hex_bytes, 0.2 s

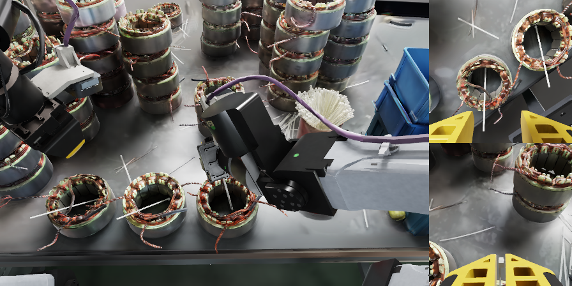R -7 397 360, -34 54 77, 91 -1 41, 3. L -235 325 306, 16 97 19, 79 -1 -61, 34. Camera 539, -2 74 67, 100 2 0

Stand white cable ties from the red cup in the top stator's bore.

7F68018007FE7EC7F8FFF800800800800800800A10
